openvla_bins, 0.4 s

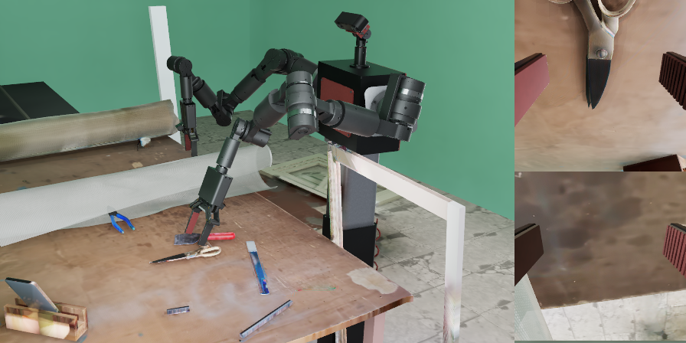R -267 -70 2336, 3 93 37, -36 -33 87, 86. L -189 202 1726, -37 92 10, 51 29 -81, 82. Camera 842, 0 -94 -34

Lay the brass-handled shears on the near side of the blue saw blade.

128 128 128 128 128 128 255 127 140 132 129 129 127 178
